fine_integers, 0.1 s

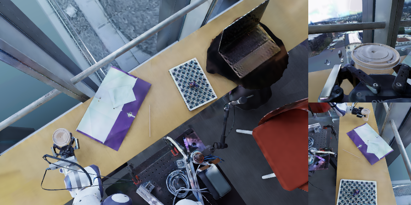R 712 366 94, 97 -22 -9, -23 -97 -3, 87. Camera 425 -52 1430, 12 -10 -99, -54 -84 1
71181,36630,9388,22121,-2873,20221,8689

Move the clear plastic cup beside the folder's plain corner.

70892,37321,7418,23123,-2412,19157,8719
